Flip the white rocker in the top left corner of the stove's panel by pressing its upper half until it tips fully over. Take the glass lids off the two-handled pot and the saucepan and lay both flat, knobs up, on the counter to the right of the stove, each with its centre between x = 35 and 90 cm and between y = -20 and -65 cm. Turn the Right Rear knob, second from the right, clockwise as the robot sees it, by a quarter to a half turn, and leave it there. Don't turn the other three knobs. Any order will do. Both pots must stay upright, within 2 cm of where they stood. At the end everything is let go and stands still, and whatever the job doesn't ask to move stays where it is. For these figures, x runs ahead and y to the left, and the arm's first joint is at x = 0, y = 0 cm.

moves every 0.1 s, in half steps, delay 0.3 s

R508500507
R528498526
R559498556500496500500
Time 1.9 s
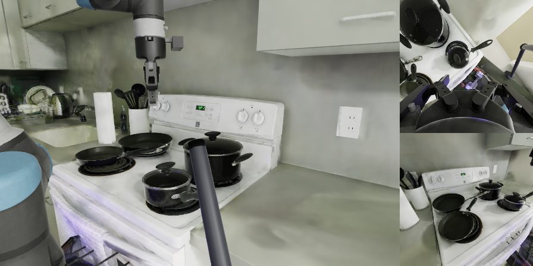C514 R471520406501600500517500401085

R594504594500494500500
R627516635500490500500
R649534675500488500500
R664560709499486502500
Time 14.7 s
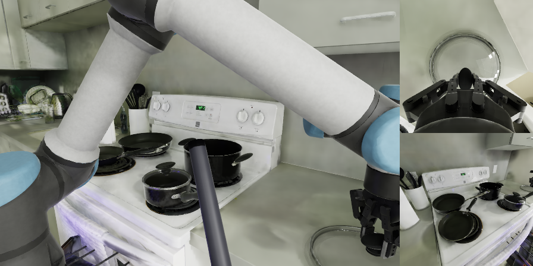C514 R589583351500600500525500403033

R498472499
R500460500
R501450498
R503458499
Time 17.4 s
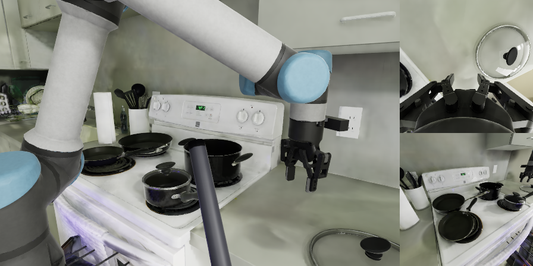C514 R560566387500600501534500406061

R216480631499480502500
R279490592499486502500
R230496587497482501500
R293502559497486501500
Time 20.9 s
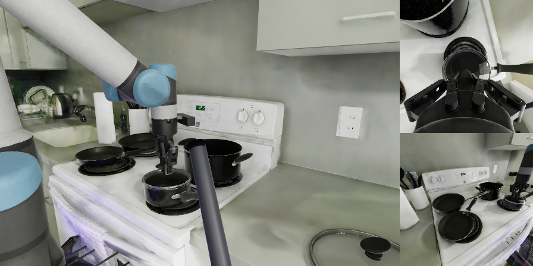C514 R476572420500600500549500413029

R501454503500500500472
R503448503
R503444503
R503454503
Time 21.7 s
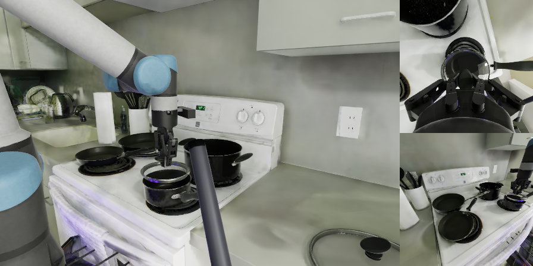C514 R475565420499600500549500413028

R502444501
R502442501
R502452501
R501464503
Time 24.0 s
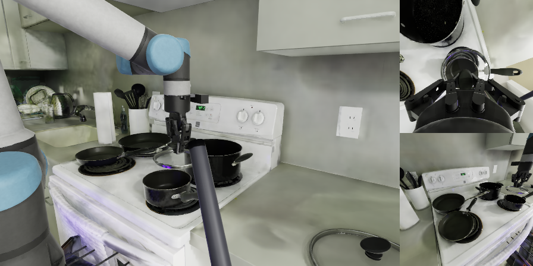C514 R493557420500600500550500413028

R716598415
R723614392
R677596408
R668598400
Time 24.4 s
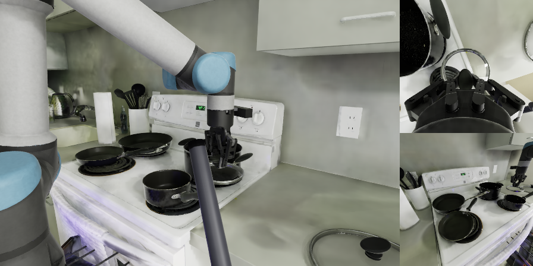C514 R518566414500600500550500413028

R627582415
R590560437
R556540458
R531524476
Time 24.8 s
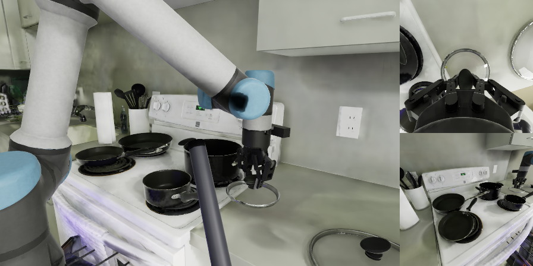C514 R541577403500600500550500413028

R516514487
R507508492
R504506495
R503504497
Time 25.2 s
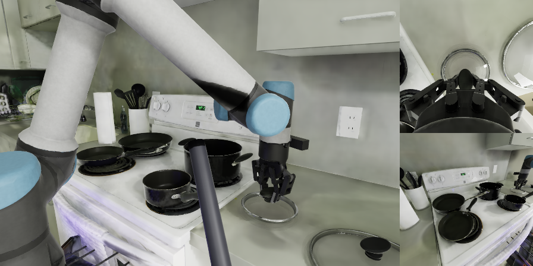C514 R549582397500600500550500413028

R501504498
hold
hold
hold
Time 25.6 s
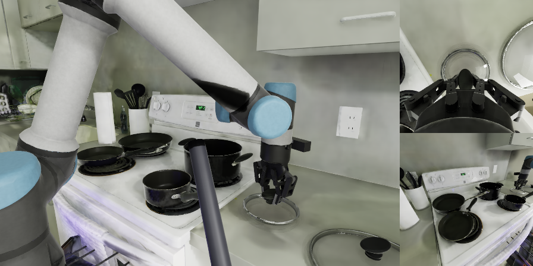C514 R550583396500600500549500413028

R500510500
R498520499
R498530499
R497532501
R497526501
R496518500
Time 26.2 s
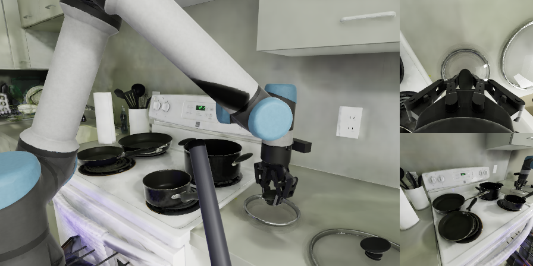C514 R550584396500600500549500413028

R496512500500500500533
R496506500500500500533
R496504500500500500533
R496504500500500500533
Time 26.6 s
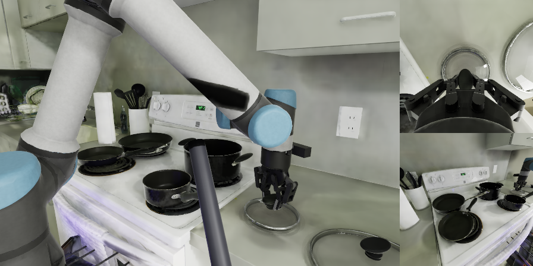C514 R550587396500600500549500413028

R496492500500500500530
R496478500500500500515
R497466501
R498454499
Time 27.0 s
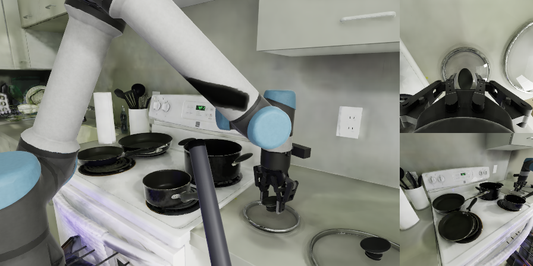C514 R550588396500600500549500413053

R500448500
R502444501
R504450501
R504462501
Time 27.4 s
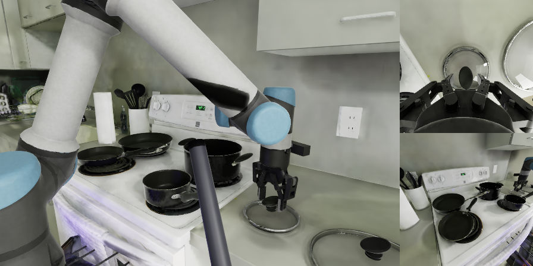C514 R550585396500600500549500413061

R504472501
R504482501
R504486501
R504488501
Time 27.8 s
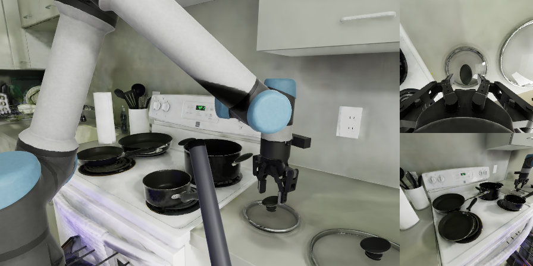C514 R550580396500600500549500413061

R504490501
R504490501
R502494501
hold
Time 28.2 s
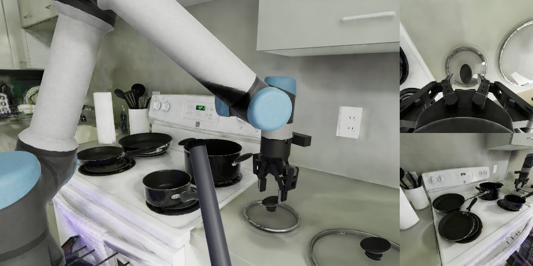C514 R550579396500600500549500413061

hold
hold
hold
hold
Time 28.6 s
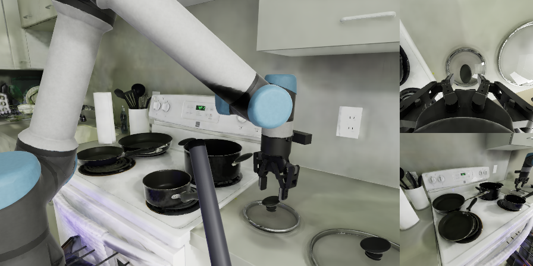C514 R550578396500600500549500413061

R502502505
R510502517502498494500
R523500539505498487500
R537498564509496478500
R551494594515492469500
R560488624518490460500
R564480651523488453500
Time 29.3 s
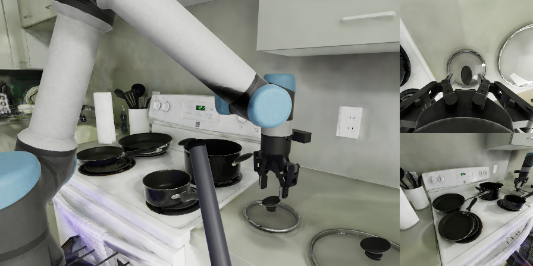C514 R551578398503600501550499413061

R562470676528486447500
R553458699534482443500
R540446715540480438500
R524432728544476438500
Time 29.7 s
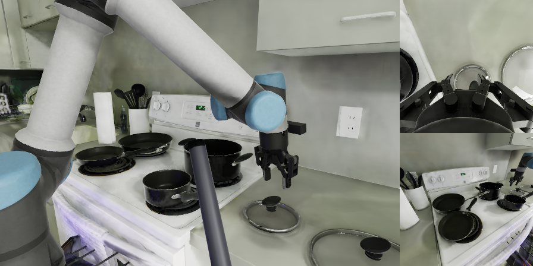C514 R558576411518598508553497415061

R502420734547474437500
R480412736549472438500
R456404730552472441500
R435400720553470444500
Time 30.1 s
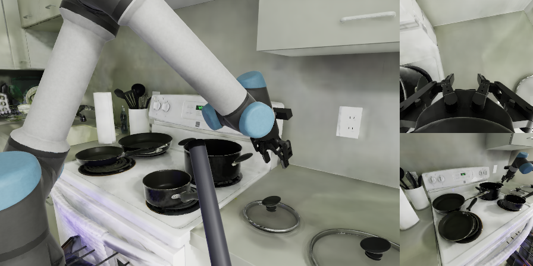C514 R564568440543586527559496420061

R418400704551470447500
R403402685550470451500
R395408663546470456500
R396418639543472463500
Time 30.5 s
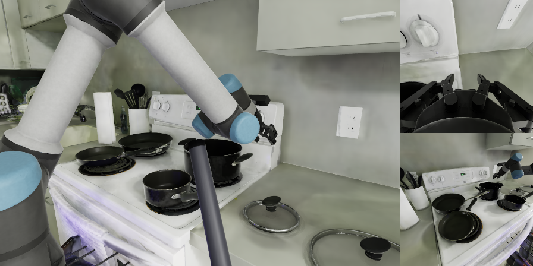C514 R560558464557568547566496425061

R402430614536476469500
R415446588529480475500
R436462563522486483500
R458478539513490488500
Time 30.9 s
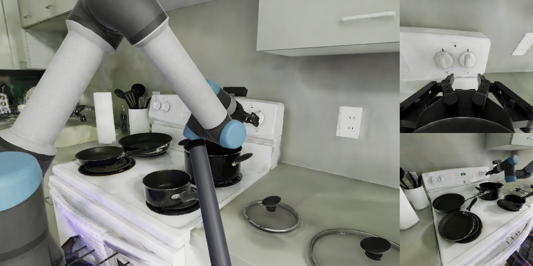C514 R549546484561546565574496433061

R476492523509494495500
R487500512503496497500
R493504506
R497506503
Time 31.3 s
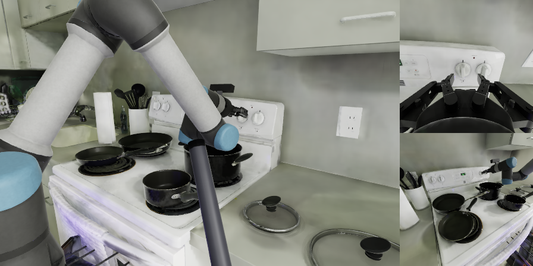C514 R541540493560533573578496438061

R499506502
R499506502
R499506502
hold
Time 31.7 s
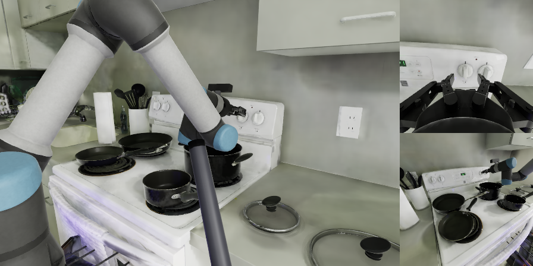C514 R539539494559532574579496438061

hold
hold
hold
hold
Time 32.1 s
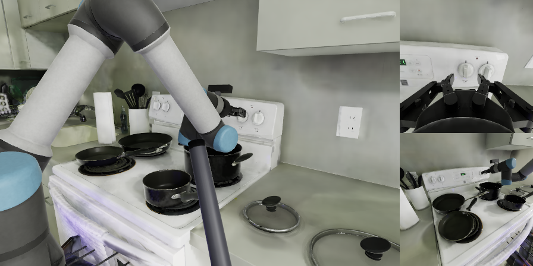C514 R539540494559532574579496439061

R508500507500500500473
R513504516500500500473
R517506522500500500473
R520510525
R520510525500502500482
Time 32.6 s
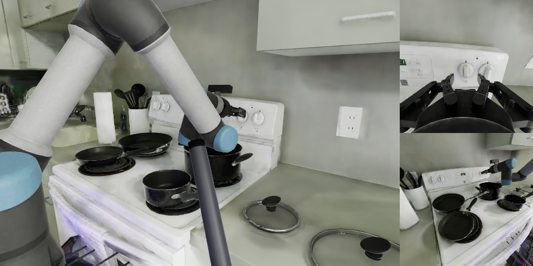C514 R540540494559532574579496439061

R520510525
R518510520
R514508514501502503487
R510506508501500503487
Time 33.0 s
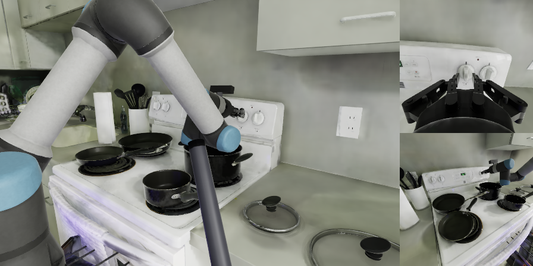C514 R542541498559532574579496439034

R505504504501500503482
R504504501501500503482
R502502501501500503488
R503502499501502503493
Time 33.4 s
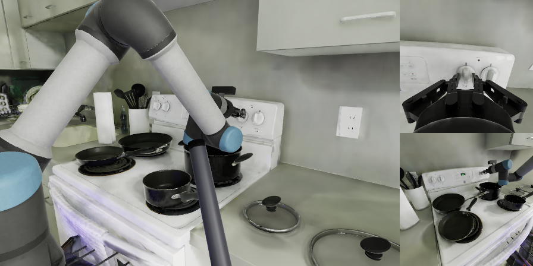C514 R543542499559532574579497438030

R503502499527516535494
R501502498553530567500
R501502498579542599500
R500502500595552618500
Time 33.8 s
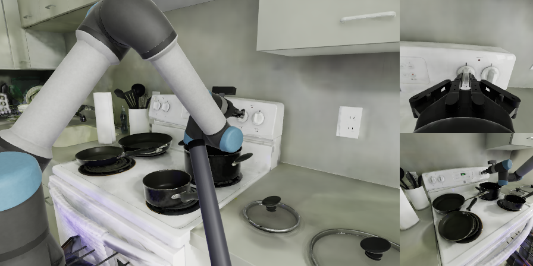C514 R543542500559532574579498438015

R500502500603556630500
R500502500608558634500
R500502500611560637500
R500502500613560641500
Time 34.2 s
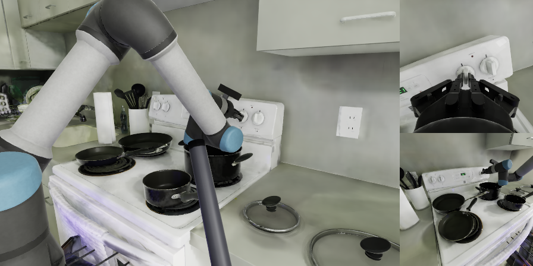C514 R543542499559532574562541433012

R500502500616562644500
R500500500619564648500
R500500500622564653500
R498500499623566655500
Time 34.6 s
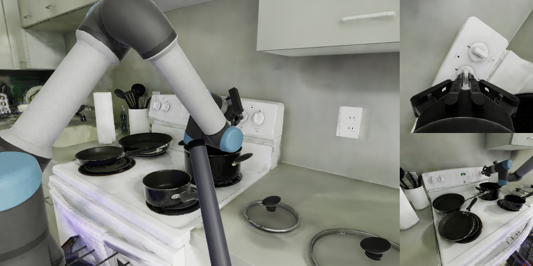C514 R543542499559532574513587452012

R498500499601554625517
R498500499576540595517
R495500496551528566526
R493498491530516538526
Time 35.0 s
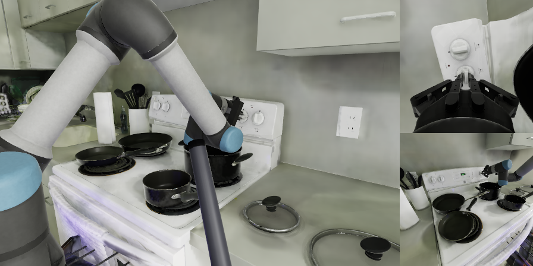C514 R543542499559531574458591495012

R490496487514508519517
R489494485506504507509
R489492485
R489490485
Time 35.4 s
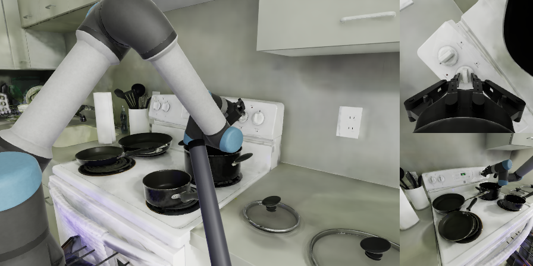C514 R543542499559532574433570524032

R489490485
R492490488
R486482488
R482474486
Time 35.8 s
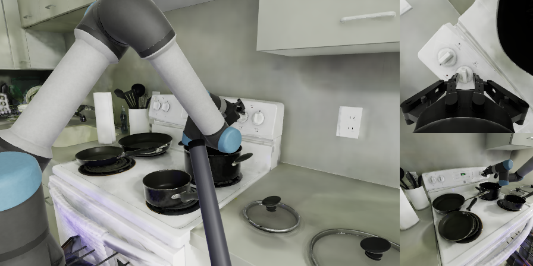C514 R542542498559532574431568526038

R481472488
R485476490
R488482493
R491488494
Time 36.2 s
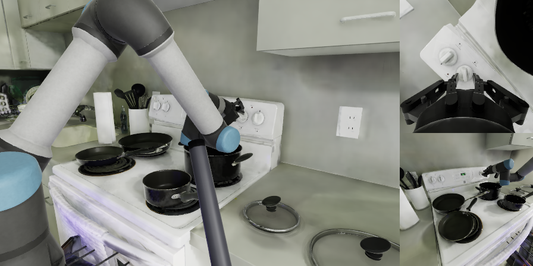C514 R541541497559532574431568526038

R494492498
R496494499
R498496499
hold
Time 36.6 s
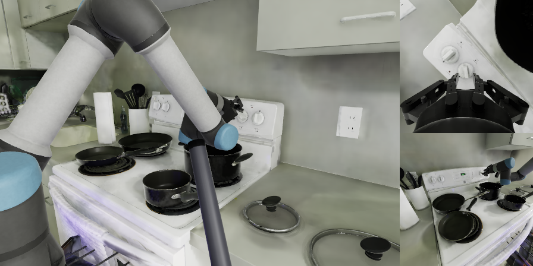C514 R539539496560532574432568526038

hold
hold
hold
R496502505
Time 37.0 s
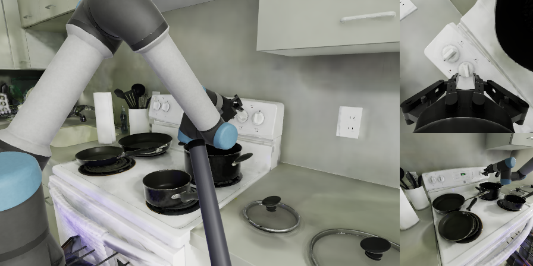C514 R539538496560532574432569526038

R484500517493496495500
R464498535484492487500
R440494558472486478500
R415488578461480467500
R387482597451474456500
R363478609443468449500
R339474616436462440500
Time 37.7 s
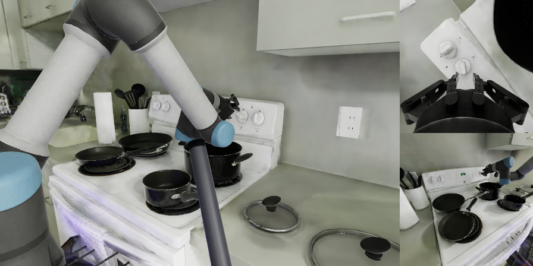C514 R534538500559534573435574518038

R318470619431458435500
R301466614427454430500
R291462607426452427500
R285458594426452427500
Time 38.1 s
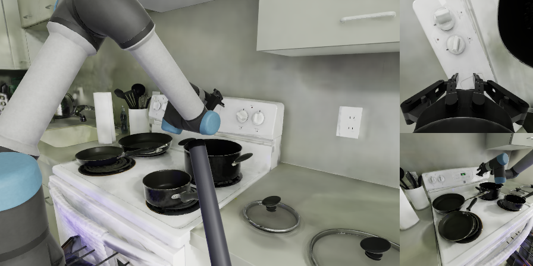C514 R517536513557539572452587490038

R288456582430452428500
R295456568435454431500
R310458555441456437500
R332460542449462445500
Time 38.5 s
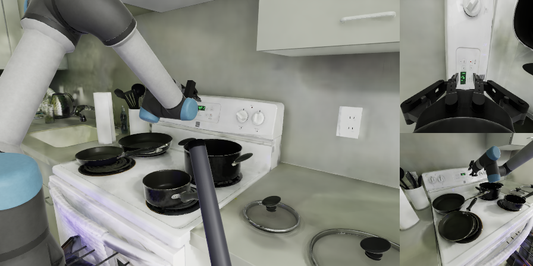C514 R492533526555545570485588455038

R362466531459468453500
R399472520470476466500
R435480512481484477500
R463486507490490487500
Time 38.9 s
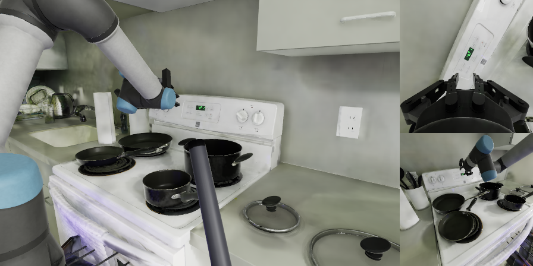C514 R472529531555548569512577437038

R481490505494496493500
R492492503
R497492503
R499492502
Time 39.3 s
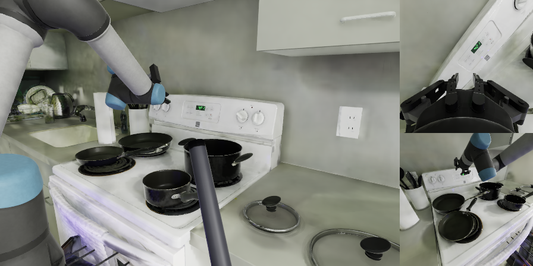C514 R463527533555549568526568431038

R499494502
R501496503
hold
hold
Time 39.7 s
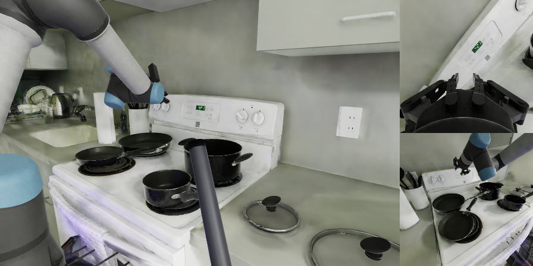C514 R462526533555549568527566430038

hold
hold
hold
hold
